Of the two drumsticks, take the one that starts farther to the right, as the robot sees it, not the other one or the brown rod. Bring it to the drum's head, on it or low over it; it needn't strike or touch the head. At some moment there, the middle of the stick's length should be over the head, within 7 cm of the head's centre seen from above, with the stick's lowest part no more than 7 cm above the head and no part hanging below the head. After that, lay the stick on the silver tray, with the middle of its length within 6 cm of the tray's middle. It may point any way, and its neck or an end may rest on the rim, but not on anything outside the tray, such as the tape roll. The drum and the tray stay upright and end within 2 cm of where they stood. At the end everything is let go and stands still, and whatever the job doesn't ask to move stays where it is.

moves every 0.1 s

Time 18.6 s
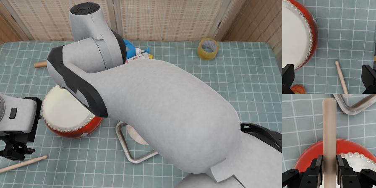C567 R459676327495598481489480403015e523573244 L423645281503600501498501400085e419562162

R450502488495503497490
R460501491496504497490
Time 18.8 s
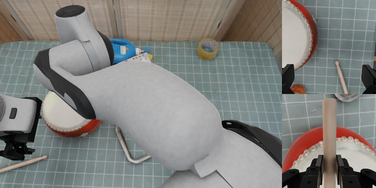C567 R449677324495598479489478403015e519576246 L423645281503600501498501400085e419562162

R467500492496504497490
R480499494497503497490
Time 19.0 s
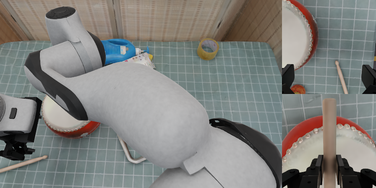C567 R443678323495597478488477403015e517578247 L423645281503600501498501400085e419562162

R491498497497503497490
R499497498498503497490
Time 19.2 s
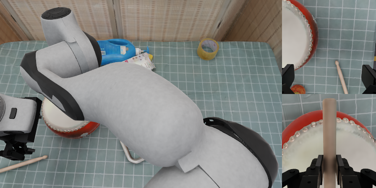C567 R441678323494597478489477403015e516579247 L423645281503600501498501400085e419562162

R502497498498503497490
R503497497498503497490
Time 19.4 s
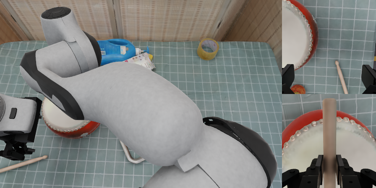C567 R441678323494597477488477403015e515579248 L423645281503600501498501400085e419562162

R503497497498503497490
R503497498498503497490
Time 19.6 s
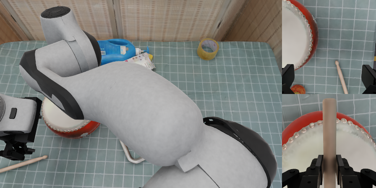C567 R442677322495597476487476404015e515579248 L423645281503600501498501400085e419562162

R502498499499502498490
hold
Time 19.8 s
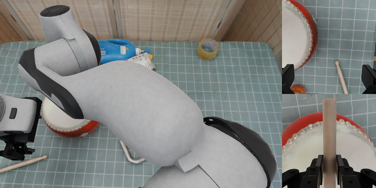C567 R442677322496597475485475404015e515579248 L423645281503600501498501400085e419562162

hold
R501502501
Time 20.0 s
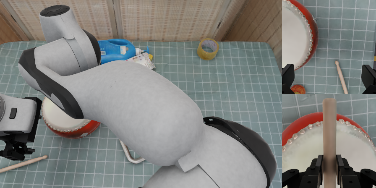C567 R442677322496597475485475404015e515579248 L423645281503600501498501400085e419562162

hold
hold
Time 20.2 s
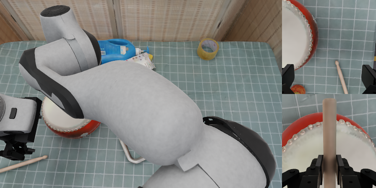C567 R442677322496597475485475404015e515579248 L423645281503600501498501400085e419562162

hold
hold
hold
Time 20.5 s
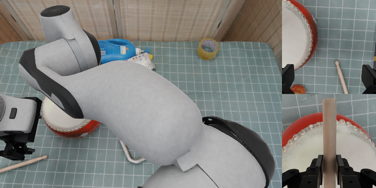C567 R442677322496597475485475404015e515579248 L423645281503600501498501400085e419562162

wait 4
R514500495502500499490
R527499490
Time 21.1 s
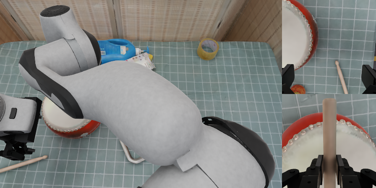C567 R443677322496597475484475404015e515579248 L423645281503600501498501400085e419562162

R548499481505499499490
R565497473507499499490
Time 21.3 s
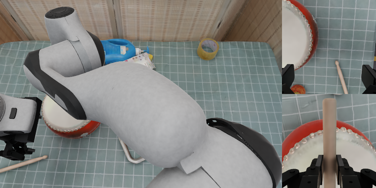C567 R445678322497597476484476404015e516578247 L423645281503600501498501400085e419562162

R580495466508498499490
R589493459508498499490
